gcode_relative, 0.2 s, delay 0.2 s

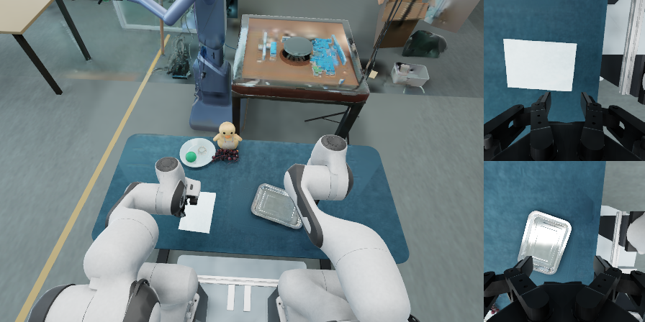R 332 -251 324, 2 -1 -100, -100 -1 -2, 85. L 310 239 196, -2 0 -100, -100 1 2, 43. Camera -128 0 1212, 56 0 -83, 3 -100 2

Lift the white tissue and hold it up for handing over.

T2 G91 G1 X-2.6 Y-3.1 Z-26.6 A0.0 B-0.5 C-0.8 S42.6
